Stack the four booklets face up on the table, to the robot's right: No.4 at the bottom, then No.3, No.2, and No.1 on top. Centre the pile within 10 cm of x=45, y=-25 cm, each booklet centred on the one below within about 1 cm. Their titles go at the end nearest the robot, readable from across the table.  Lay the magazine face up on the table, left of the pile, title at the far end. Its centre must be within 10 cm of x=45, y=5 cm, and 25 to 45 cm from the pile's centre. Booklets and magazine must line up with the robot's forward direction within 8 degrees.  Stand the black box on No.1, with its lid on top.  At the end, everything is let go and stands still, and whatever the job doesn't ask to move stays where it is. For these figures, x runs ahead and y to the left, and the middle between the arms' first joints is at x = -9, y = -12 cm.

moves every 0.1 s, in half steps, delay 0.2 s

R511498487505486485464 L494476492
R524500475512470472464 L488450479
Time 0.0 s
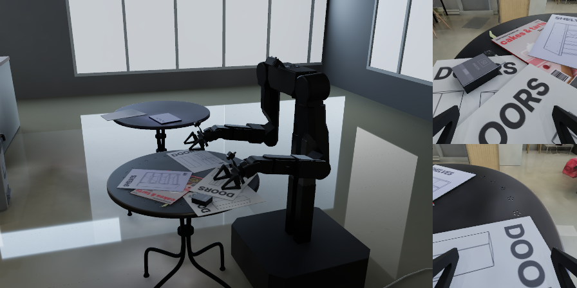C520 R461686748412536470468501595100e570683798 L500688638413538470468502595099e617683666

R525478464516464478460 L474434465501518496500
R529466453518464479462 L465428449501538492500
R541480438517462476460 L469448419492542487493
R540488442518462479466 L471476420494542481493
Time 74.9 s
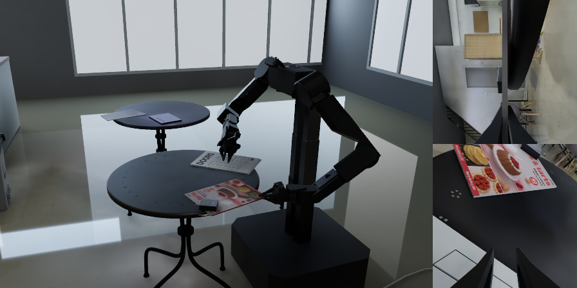C520 R510685698484554417411456488025e512652814 L543698629400501494501600500004e649650626

R444454627486488533506e541410617 L477444505503516499497
R449460626489490532508e550412605 L458442506498522499497
R450464624488492534506 L441446511500522500497
R444466627489492536509 L424450511501520503497
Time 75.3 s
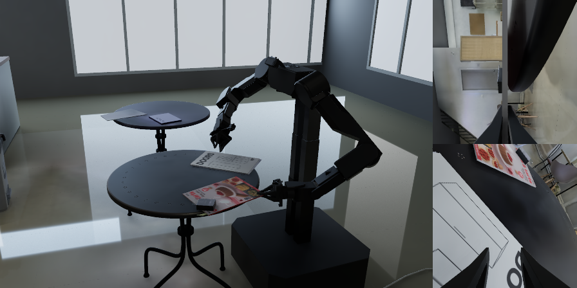C520 R501680724484543411425436483034e517634839 L541694628400505498505600502004e648647622

R438474633491492537506 L423454507501520504497
R437480635492492542500 L437468505501520503498
R438484633493494544500 L449478499499520502497
R444490622494496542500 L474488491497512501497
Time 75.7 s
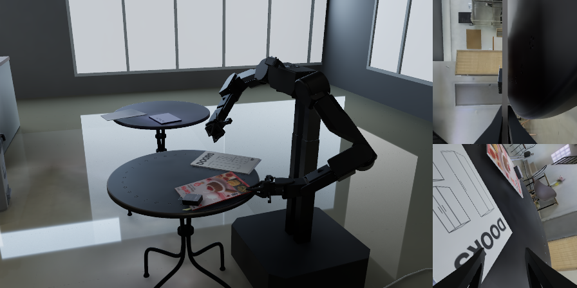C520 R493675749484529406444419484043e525617853 L528690631401508512509600504004e640646617

R448492611493494544500 L489490483
R457494580494496528500 L498488489
R462502561501502509500 L497484490
R475488527498502506500 L496482492
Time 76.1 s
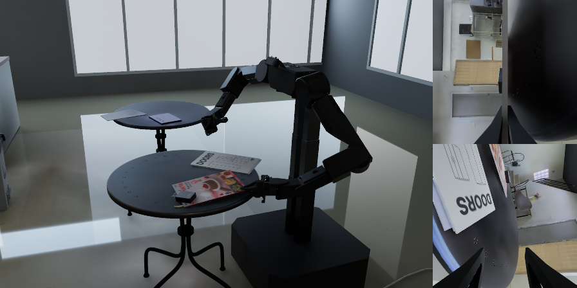C520 R486675773483518403468406488043e529610857 L524691632402509519510599504004e636647615

R483480507497502508500 L497482490
R489478494496500505500 L496484494
R490476492496498505500 L496486499
R491476490495498507500 L496488501
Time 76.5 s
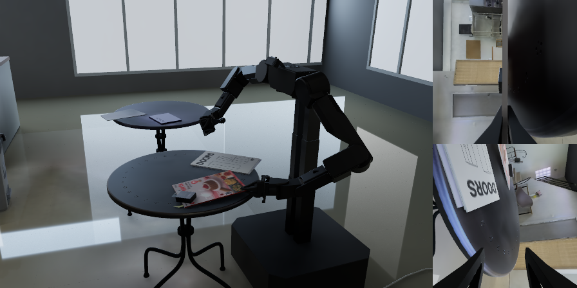C520 R483677779482520404469406486043e530610857 L524690631402509519510599503004e636646615

R490474492495500507500 L496490501
R494482492 L496490501
R498488495 L497492501
R500492494 L500494500
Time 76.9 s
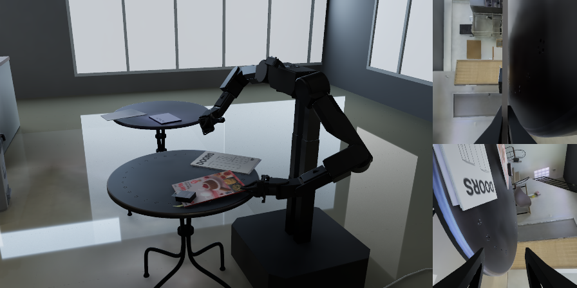C520 R482676779481519404471405487043e530609857 L524690630402509519509600503004e636646615

R502494494
R499496496
R501496496
R501498498
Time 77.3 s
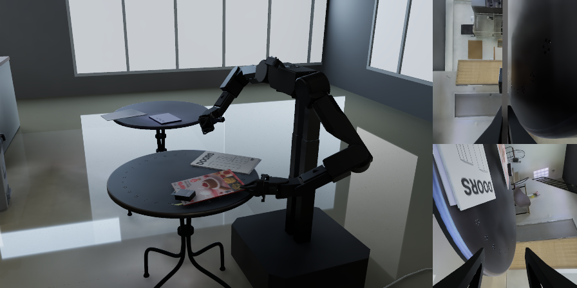C520 R482675779481518404471405487043e530609857 L524689630402508519509600503004e636646615

hold
hold
hold
L492514493501498503498
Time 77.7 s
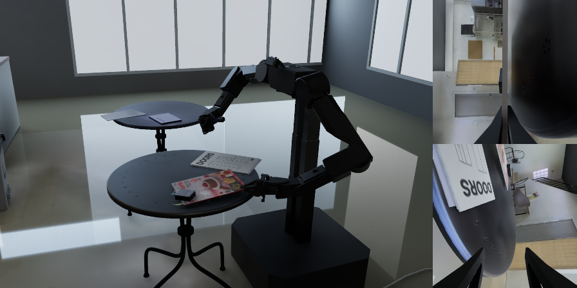C520 R482675778481518403471405488043e530609857 L523689630402508519509600502004e636646615

L486526486500498506498
L485538482501494504498
L493546491501494498498
L502536501
L501522503
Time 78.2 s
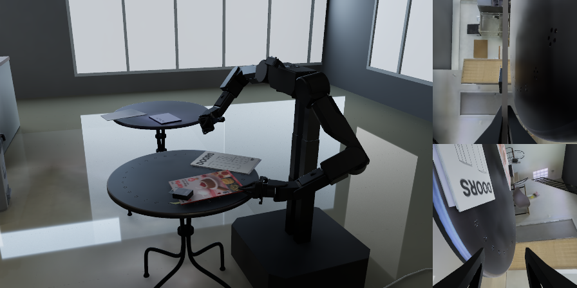C520 R482675778481518403471405488043e530609857 L522690628402503518504600502004e634649616

L497508503504500489514
L495500502507500479513
L494480506508502477521
L496478505507504475512
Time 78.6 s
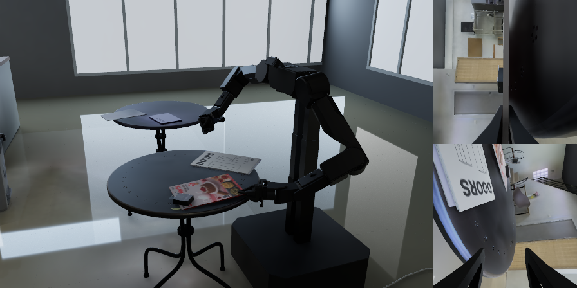C520 R482675778481518403471405488043e530609857 L521693628402509517510599505010e634649616

L495488507507504473512
L497496509507504473507
L497498508509504474507
L498500506507504475500
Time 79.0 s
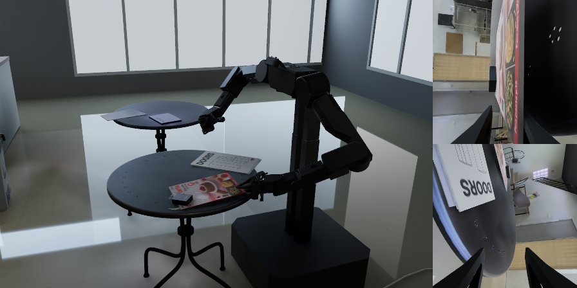C520 R482675778481518403471405488043e530609857 L520690627405525518528595512029e633641610

L499502504506504472500
L501504503509502469500
L508504503508502471500
L513506505508504471500
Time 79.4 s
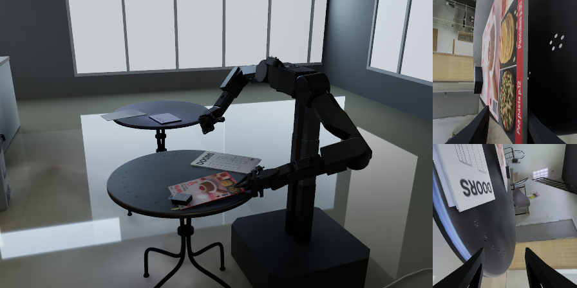C520 R482675778481518403471405488043e530609857 L519690627412542521546587519034e630636606

L525514509506504472500
L530516511504502476500
L540516514503502484500
L543516515500502494500
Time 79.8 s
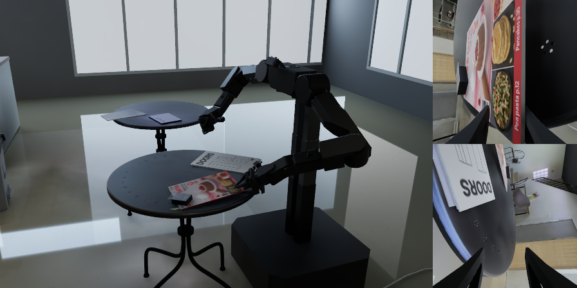C520 R482675778481518403471405488043e530609857 L521690628420555524560576524034e628631603

L550518515500502494500
L556524516500502489500
L551512512498502493500
L557512514500502494500
